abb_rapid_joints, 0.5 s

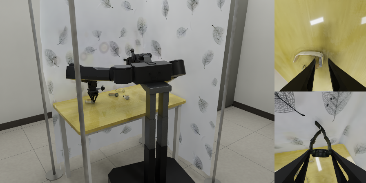R joints -64 16 55 -94 -28 -50 72, 718 -75 278, 88 8 -48, 8 -100 -1, 57. L joints 86 -51 -110 80 64 -46 -55, 557 320 31, 1 1 -100, -99 -16 -1, 35. Torso joints 120. Base. Camera -1332 665 794, 87 -34 -34, -37 -93 0
T_ROB_R: MoveAbsJ [-64.2,16.0,54.9,-94.0,-27.8,-50.4,72.5], vmax, fine, tool0;
T_ROB_R: g_MoveTo 56.5;
T_ROB_L: MoveAbsJ [85.7,-50.9,-110.0,79.9,64.0,-45.9,-54.9], vmax, fine, tool0;
T_ROB_L: g_MoveTo 34.9;
Set_torso [120.0];
Set_base [0.0,0.0,0.0];

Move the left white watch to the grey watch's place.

T_ROB_R: g_MoveTo 36.7;
T_ROB_L: MoveAbsJ [87.1,-50.8,-109.9,80.8,67.1,-47.1,-58.4], vmax, fine, tool0;
T_ROB_L: g_MoveTo 35.8;
